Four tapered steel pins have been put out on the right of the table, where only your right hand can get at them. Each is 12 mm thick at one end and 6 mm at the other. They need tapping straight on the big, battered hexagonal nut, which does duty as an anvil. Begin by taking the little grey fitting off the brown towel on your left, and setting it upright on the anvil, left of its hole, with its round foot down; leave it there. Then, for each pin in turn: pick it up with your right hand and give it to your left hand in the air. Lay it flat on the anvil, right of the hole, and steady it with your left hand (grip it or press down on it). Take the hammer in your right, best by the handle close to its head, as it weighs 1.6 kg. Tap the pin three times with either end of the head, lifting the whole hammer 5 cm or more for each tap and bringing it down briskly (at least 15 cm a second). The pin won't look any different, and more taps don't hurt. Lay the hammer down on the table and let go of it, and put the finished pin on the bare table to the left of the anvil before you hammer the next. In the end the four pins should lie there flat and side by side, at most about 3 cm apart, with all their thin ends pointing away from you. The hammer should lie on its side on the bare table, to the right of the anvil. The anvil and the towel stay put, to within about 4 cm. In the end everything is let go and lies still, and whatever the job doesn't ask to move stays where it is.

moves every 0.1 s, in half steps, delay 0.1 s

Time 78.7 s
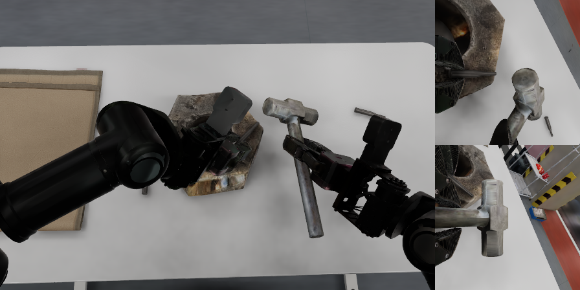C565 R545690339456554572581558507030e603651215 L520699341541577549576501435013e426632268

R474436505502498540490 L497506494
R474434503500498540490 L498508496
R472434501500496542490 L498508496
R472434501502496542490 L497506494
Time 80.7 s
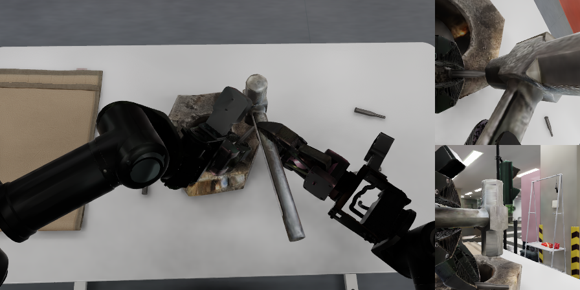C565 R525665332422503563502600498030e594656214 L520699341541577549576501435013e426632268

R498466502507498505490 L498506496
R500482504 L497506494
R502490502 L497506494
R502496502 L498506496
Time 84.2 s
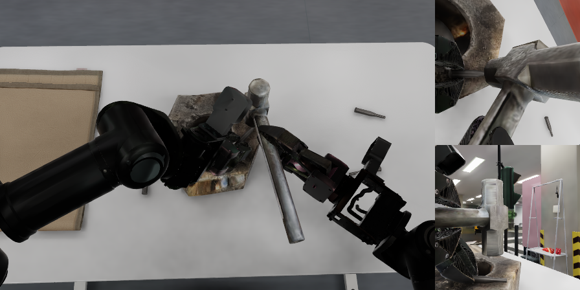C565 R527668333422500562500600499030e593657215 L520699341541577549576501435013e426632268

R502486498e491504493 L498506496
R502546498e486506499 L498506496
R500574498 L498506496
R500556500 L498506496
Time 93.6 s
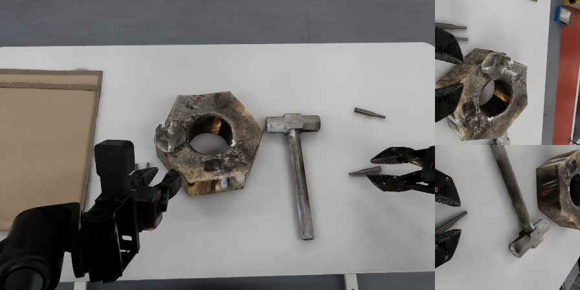C565 R593708328436571529541500591034e621628231 L482686318521570569598482488028e395639231

L502504498
L500502498
hold
Le503506494
Le503506494
hold
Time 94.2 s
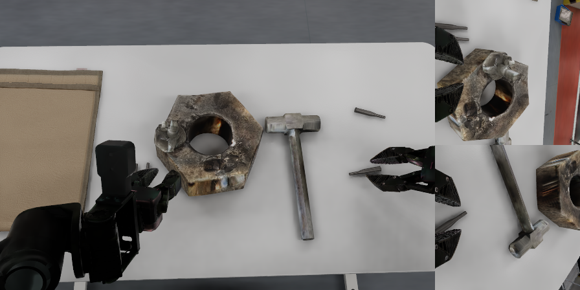C565 R592708328436571529541500591034e621629231 L482686318521570568598483488028e395640231

hold
hold
R496512502
R494524505
R490536505
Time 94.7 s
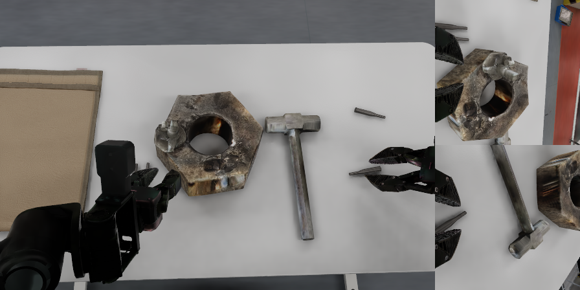C565 R591710329436571529540500591034e620630232 L482686318521570568598483488028e395640231

R491540507
R490536505
R494528505
R496518504
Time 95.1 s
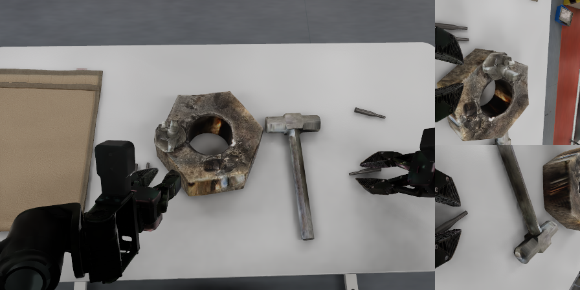C565 R589717329436571529540500591034e617633234 L482686318521570568598483488028e395640231

R498514504
R500508502500500500466
R502510498498500500466
R504510496498500498474
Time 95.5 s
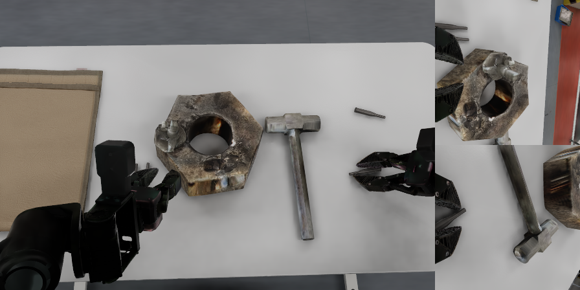C565 R588717331435570529540499592008e615634236 L482686318521570568598483488028e395640231

R505512493498500498492
R503512494498500498492
R505512493496502498492
R502502496494508503492
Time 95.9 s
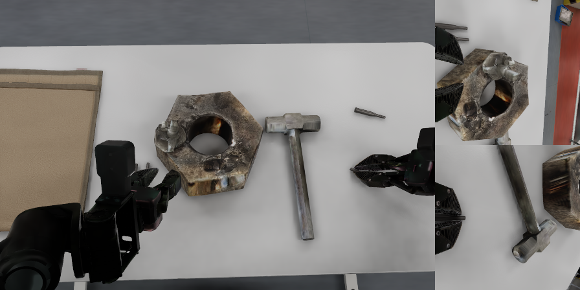C565 R588717331435570529540499592009e615634235 L482686318521570568598483488028e395640231

R498492498493512507492
R486472503490518515492
R480456516488526521492
R472454525488528523492 L513500507500500496500
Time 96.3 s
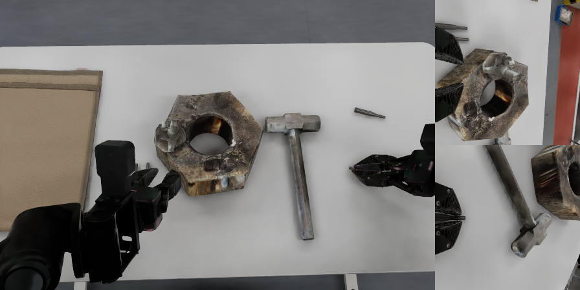C565 R586712332432565533552511585009e617634233 L482686318521570568598483488028e396641231

R466462526488526523492 L523498512499500490500
R463466528490526523492 L539496524498500482500
R459468530491528525492 L550494533498502478500
R459468530489528525492 L554494539496502476500
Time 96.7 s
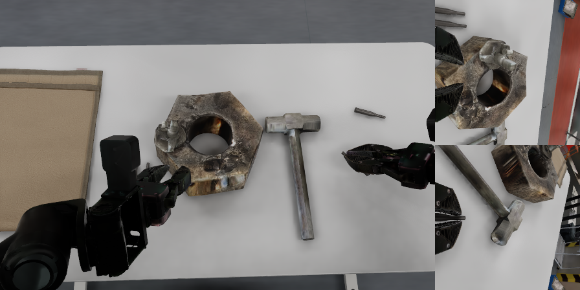C565 R579706338429557542565527571009e616635232 L490686321530568567595471486028e399643232

R459466530488528523492 L552492539496500476500
R461464530488528523492 L552492539495500474500
R459466528489526525492 L554494537495500474500
R461468530489526525492 L551496541496500476500
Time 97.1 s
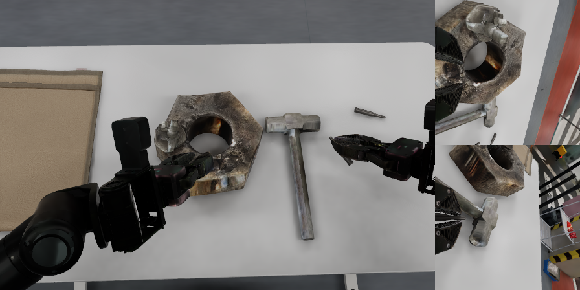C565 R571700344430549552571545554009e614639231 L502684328543564564588454486028e406646236

R461466530491528525492 L553496541496500476500
R461464532490528523492e463538492 L551496543496500476500
R461466530489528525492e457540494 L551498543495500474500
R461462532491528527492 L549500545496500476500e546518517
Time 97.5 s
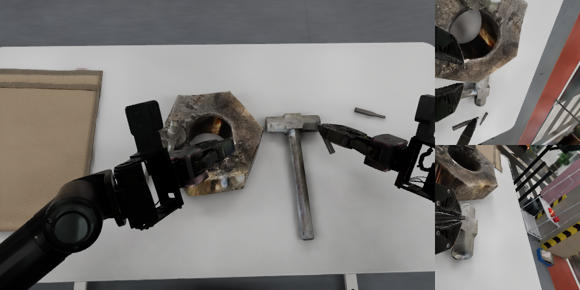C565 R562694350434542562571561535009e607645230 L514683335555557561578439487028e413650240

R465466530489528525492 L549502545496500476500e548516519
R463466530489528525492 L549496543496500476500
R463462532491528525492 L545496544496500476500
R461460530489528525492 L545484544495500474500
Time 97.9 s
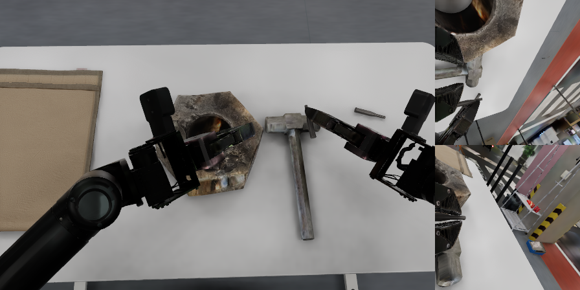C565 R555687356441537572565575515009e597652230 L525682343565548559566426487028e422652244

R463460528490526523492 L538480538496500478500
R478470518495516515492 L521482528499500486500
R478468520494518517492 L523474526496500484500
R471460527490526521492 L531464529496500480500
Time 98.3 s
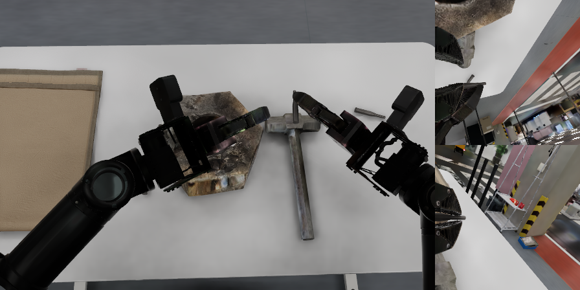C565 R548681362449535579554584498009e585657230 L533677349573539557553416489028e429652249

R462456524492520521492 L529464527498500482500
R476466519495514515492e482506500 L518476522497500486500
R495480515499510506492e506498499 L507490513497500494500
R492496501 L501494508
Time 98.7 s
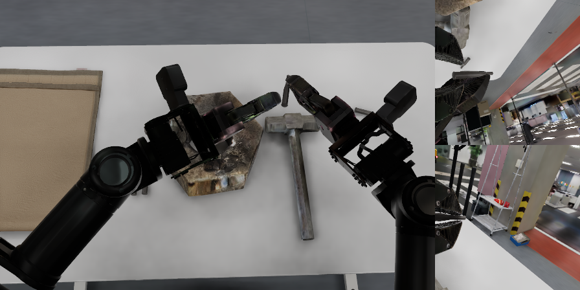C565 R544675365454533582546588491009e579659230 L537673352576534556546412491028e432651251

R498504496 L498500502
hold
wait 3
L505504506496500500500
L511510509492500501500
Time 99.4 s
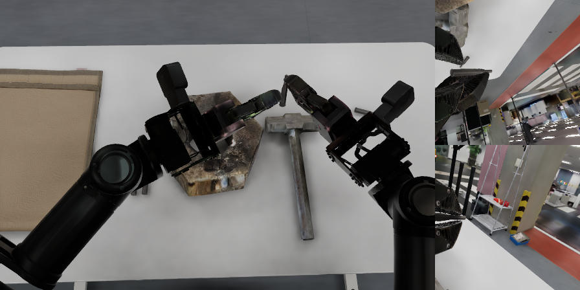C565 R544675365454533582546588490009e580659230 L536674353575534556547412492028e433651252

L521510504494502501500
Re528492499 L522510500
Re534490498 L518510496
R496504498 L512506497e495492509
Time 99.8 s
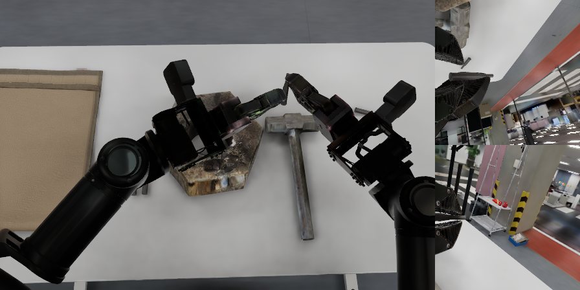C565 R544675365454533582546588490009e582659229 L540675353576536554547412494028e435650254

R496502498 L506502497500500500473e489490509
L504502498500500502473
L506500497500500500480
Re518494500 L504500498500500500488
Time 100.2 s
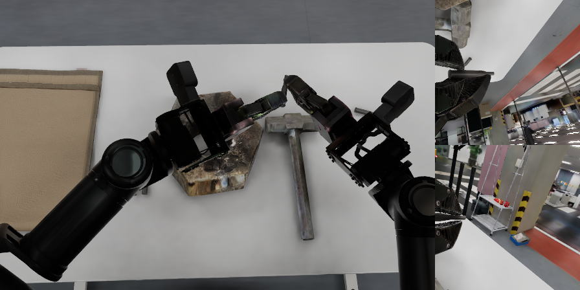C565 R544675365454533582546588490009e584658229 L541676353575536555547412494013e434649255

R502498502500500502522e520492500 L502502498500500500488
R502500500500500500522 L502502496500500500488
R500502500500500500519
R500502500500500500508 Le492494505
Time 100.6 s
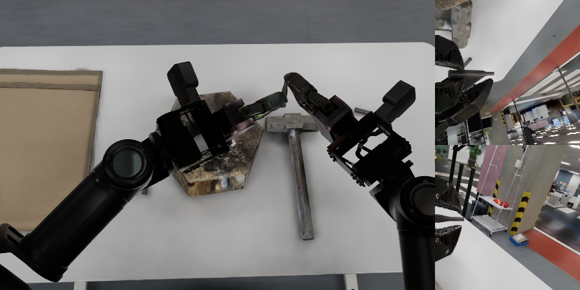C565 R544675365454533582546588491028e587657229 L541676353575537555547412494013e433648255

R512494497500498496500 L486498499503504508490e477484512
R526488495499498490500 L472494499508510515490
R537492486502498482500 L465508492512512523490
R538498478504498477500 L466528479513514527490
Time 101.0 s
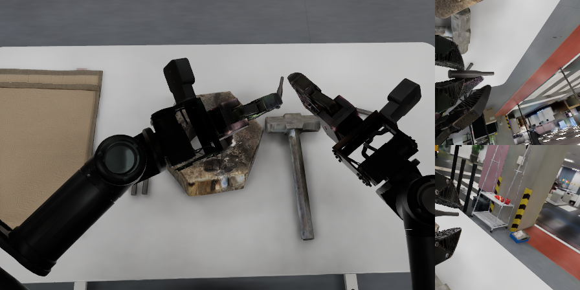C565 R548674364455536582552585491029e589656228 L536677353574541553555417488013e429646257

R526528463501496472525 L469538469511516529490
R514546456501496470525 L465536472513516529490
R503558449501496470520 L465536472513516529490
R501558450501494472508 L467538469511516529490
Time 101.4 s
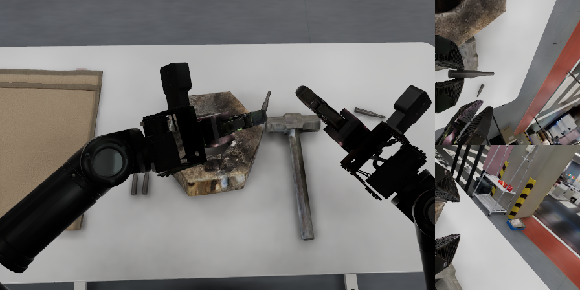C565 R552683355463545581571570494053e594655220 L528686346569554548570434472013e422642257

R503556449501494472500 L467536471513516529490
R505556449503496472500 L467534473513516527490
R501556448501494472500 L475528476511516527490
R499554450499494474500 L484518484511516525490
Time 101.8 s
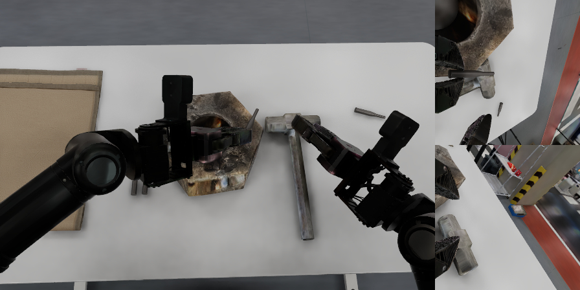C565 R554693346470550581583556497054e596655213 L522693341563562546577450461013e418640258

R499532468500496484500 L493504493508510517490
R497528474500496482500 L494504497508510519490
R502526478501496476500 L498506496510512523490
R496520480500496484500 L502500498508510515490
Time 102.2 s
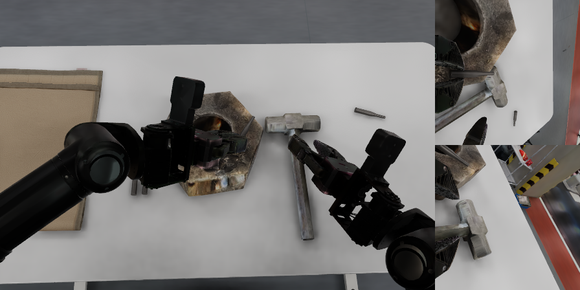C565 R555699341476553581590543499054e598654209 L520695341557568546581466452013e418637261

R495514488500496482500 L504502496508512517490
R500510496503496474500 L498508498510514523490
R494508499503494472500 L502506500513516527490e522488520
R494510501501496472500 L500508500513514529490
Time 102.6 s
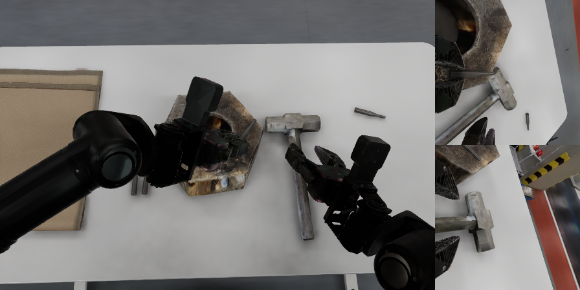C565 R556702340485557581597524501054e598654210 L520696340548574546579485441013e421634265

R494510503501496474500 L504508500510512523490
R492510503501494476500 L500510502508512519490
R494510503502496480500 L498512500505508514490
R496512504502496484500 L500510500503504508490
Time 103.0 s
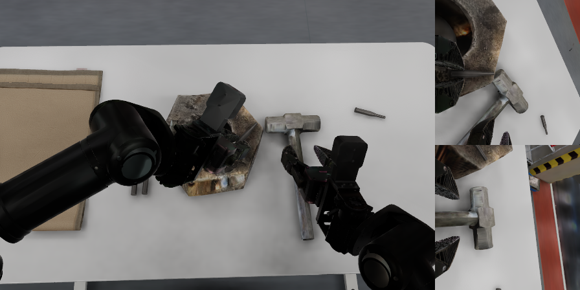C565 R555704341492557582599509503054e598654213 L520698340543577547576497436013e425632268

R496516502501496488500 L500512498503502506490
R498514502499498488500 L498512500
R498512502499500490500 L498512498
R496508502 L498514498
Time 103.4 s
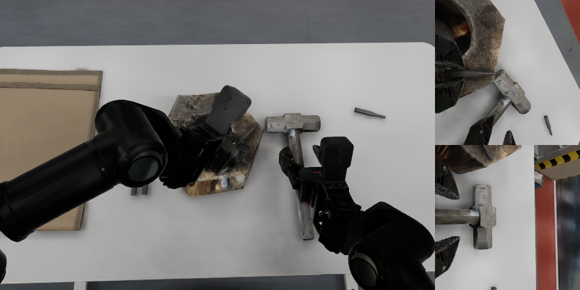C565 R555706341496558582600501504054e598654215 L520699341542577548576500435013e426632268

R498506500 L498512496
L495512494
L495510494
L497510494
L495510494
L495510494
L496510496
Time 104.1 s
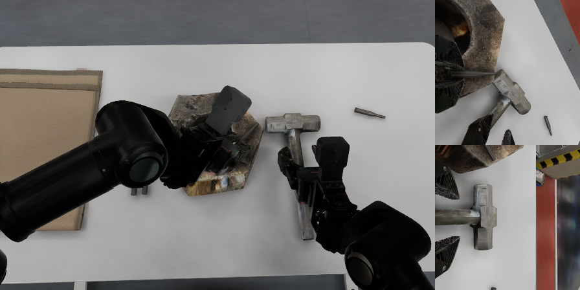C565 R555707342496558582600501504054e597654215 L520699341542577548576500435013e426632268

L498508496
L498508496
L498506496
L498506496
L498506496
L498506496
L498506496
L498506496
L498504496
L498504496
L498504496
L498504498
R498516504 L498506498
R497530510 L498504496
R497542510 L498504496
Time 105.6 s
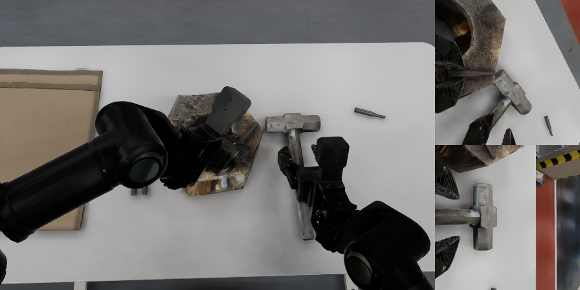C565 R555710343496557582600501505054e597655216 L520700341542577548576500435013e426632268

R497542512 L498504498
R499534508 L498504498
R498522504 L498504498
R498510504500500498460 L498504496
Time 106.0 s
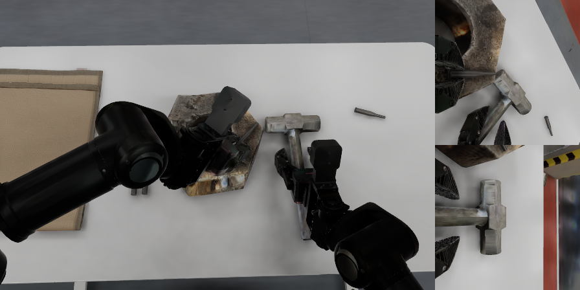C565 R555716344496558582600501505054e594656218 L520700341542577548576500435013e426632268

R498504502500500498460 L498504496
R498500500500500500460 L498504498
R502502498500500500470 L498504498
R502502500500500500470 L498504496
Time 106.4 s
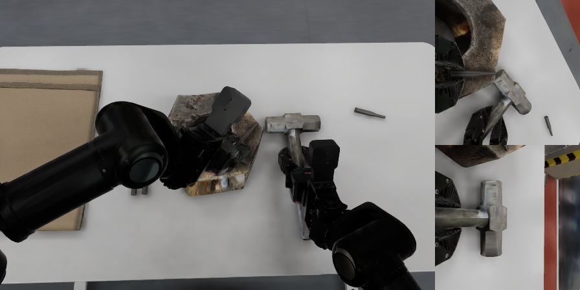C565 R554716345496558582600500505030e594656218 L520700341542577548576500435013e426632268

R502502500500500500470 L498504496
R502496500 L498504498
R502488500 L498504498
R502472500500500502490 L498504498
R500456502501500506490 L498504496
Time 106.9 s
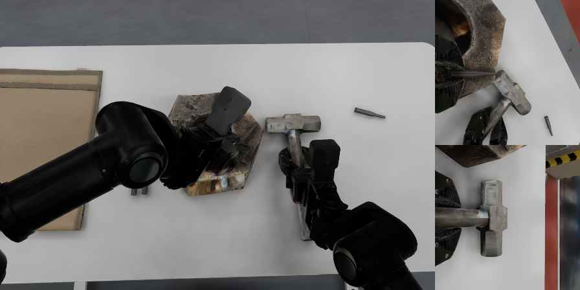C565 R555716343495560580600501505030e596655217 L520700341542577548576500435013e426632268

R499428508502498520490 L498504498
R498402518503498530490 L498504498
R499384526506498536490 L498504498
R499380528506498538490 L498504496
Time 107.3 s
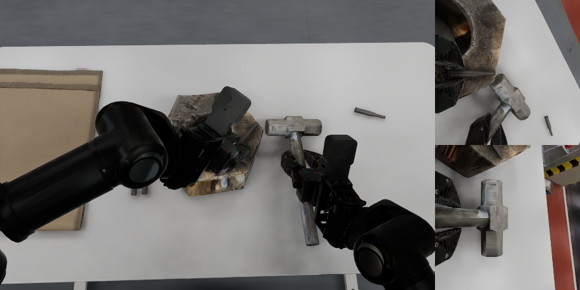C565 R554708341483562576598518507030e599654216 L520700341542577548576500435013e426632268

R492394521504498538490 L498504498
R488406515504498538490e502500496 L498504498
R477416510504498540490e493504493 L498504498
R471422509504498542490 L498504498
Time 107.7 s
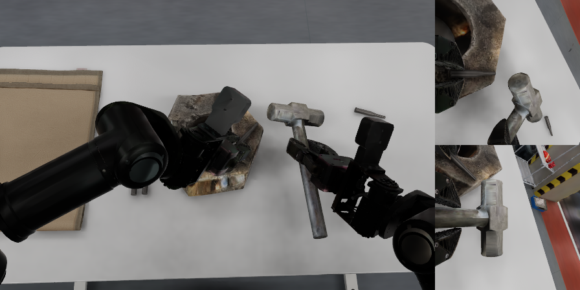C565 R551696340466559574590543507030e601652215 L520700341542577548576500435013e426632268

R469426507504498540490 L498504498
R472432505502498540490 L498504498
R472434503500498540490 L498504498
R470434503502498540490 L498504498
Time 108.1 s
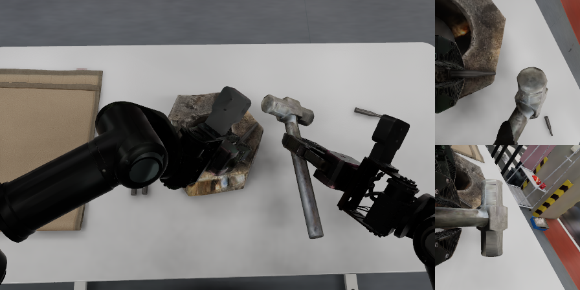C565 R544688338450551571575565506030e599653214 L520700341542577548576500435013e426632268

R470432503502496542490 L498504496
R468432501500496542490 L498504498
R470432503500498542490 L498504498
R468426503502498542490 L498504498
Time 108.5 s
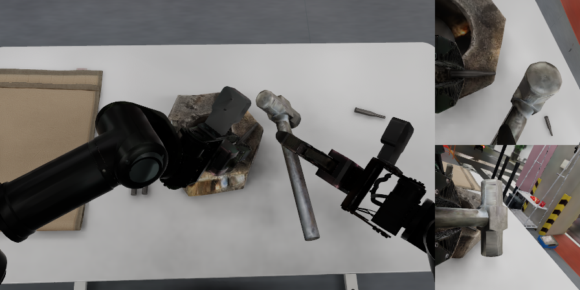C565 R539682336437539568556583504030e598654213 L520700341542577548576500435013e426632268

R468426501503496544490 L498504498
R468428499503496544490 L498504498
R470428501502498542490 L498504498
R468424501503498544490 L498504498
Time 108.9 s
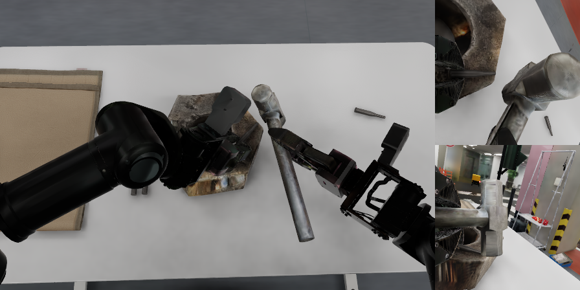C565 R533675334428524565532595501030e594656213 L520700341542577548576500435013e426632268

R468424497503496544490 L498504496
R467426495501496544490 L498504498
R474432499504496538490 L498504498
R478438500505496530490 L498504498
